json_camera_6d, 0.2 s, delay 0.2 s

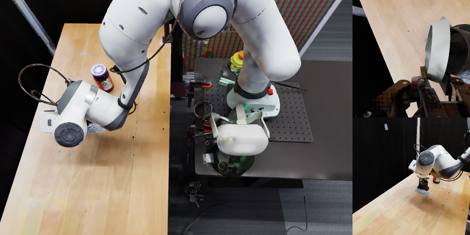R -401 -27 875, -38 -21 90, 58 70 42, 19. Camera 884, 0 -46 -89
{"arm": {"position": [-0.401, -0.027, 0.875], "rotation": [0.716, -0.684, 0.141, 0.585, 0.697, 0.415], "gripper": 0.019}}

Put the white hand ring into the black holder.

{"arm": {"position": [-0.401, -0.027, 0.876], "rotation": [0.716, -0.684, 0.141, 0.585, 0.697, 0.415], "gripper": 0.050}}
